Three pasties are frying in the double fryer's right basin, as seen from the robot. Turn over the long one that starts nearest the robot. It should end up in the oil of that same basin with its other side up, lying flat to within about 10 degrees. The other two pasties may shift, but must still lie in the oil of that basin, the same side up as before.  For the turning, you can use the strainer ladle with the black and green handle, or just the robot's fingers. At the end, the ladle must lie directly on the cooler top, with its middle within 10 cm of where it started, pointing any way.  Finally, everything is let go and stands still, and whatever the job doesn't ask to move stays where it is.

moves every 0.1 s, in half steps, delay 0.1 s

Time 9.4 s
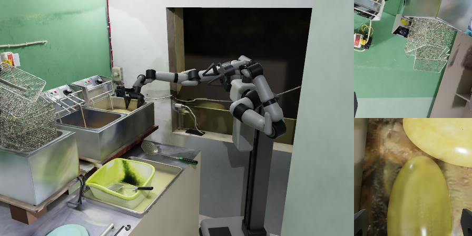C520 R430656715481584450407501536079e529612747 L535589627406534489521529407089e616639593

R499486506
hold
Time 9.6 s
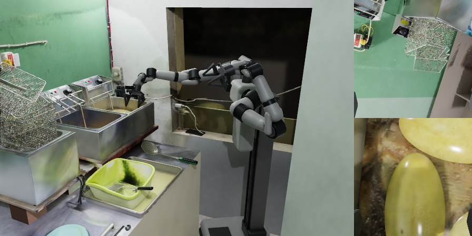C520 R430654717479583448407500537084e530612749 L535589627406534489521529407089e616639593

hold
hold
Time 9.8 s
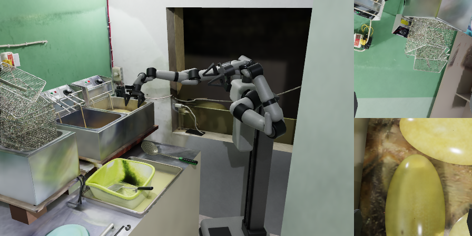C520 R430653717479583448407500536084e530612750 L535589627406534489521529407089e616639593

hold
hold
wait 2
